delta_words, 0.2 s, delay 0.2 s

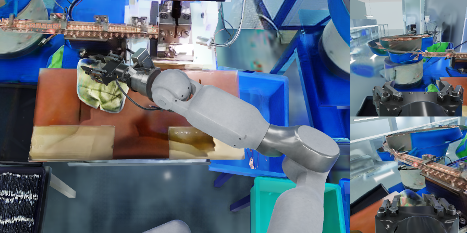R -202 783 499, -82 35 45, 52 15 84, 44. L -486 707 225, -6 26 96, 100 1 6, 88. Camera 866, 6 92 39, 100 -7 0

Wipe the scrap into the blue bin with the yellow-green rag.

R right 1 up 2 away 2 tipaway 0 close 7
